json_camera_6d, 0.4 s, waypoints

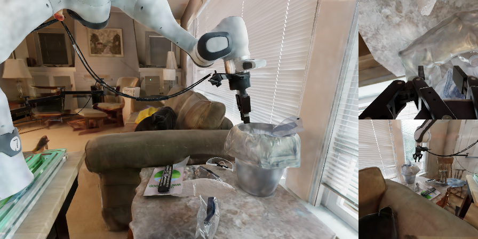R 244 -1 648, 21 96 18, 16 -21 96, 44. Camera 483, 2 -97 -25
{"arm": {"position": [0.244, -0.001, 0.648], "rotation": [-0.965, 0.171, 0.197, 0.160, -0.212, 0.964], "gripper": 0.044}}

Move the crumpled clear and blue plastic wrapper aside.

{"arm": {"position": [0.182, 0.045, 0.578], "rotation": [-0.926, 0.221, -0.306, -0.350, -0.198, 0.916], "gripper": 0.044}}
